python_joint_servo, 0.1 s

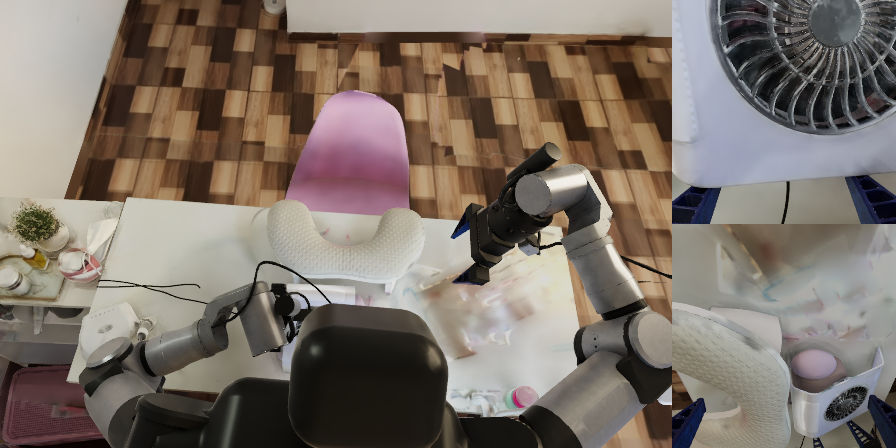R joints -68 -67 38 -81 -101 94 31, 420 -231 251, -2 29 -96, -100 1 3, 103. L joints -31 42 -42 -130 30 97 113, 321 133 77, 31 -9 -95, -95 -3 -31, 79. Camera -45 9 1191, 49 2 -87, 7 -100 2
right.servo_j([-1.185, -1.169, 0.672, -1.411, -1.755, 1.633, 0.541])
right.gripper.move(0.103)
left.servo_j([-0.536, 0.725, -0.729, -2.265, 0.523, 1.700, 1.975])
left.gripper.move(0.079)

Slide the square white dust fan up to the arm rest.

left.servo_j([-0.588, 0.660, -0.775, -2.230, 0.503, 1.729, 1.956])
left.gripper.move(0.080)
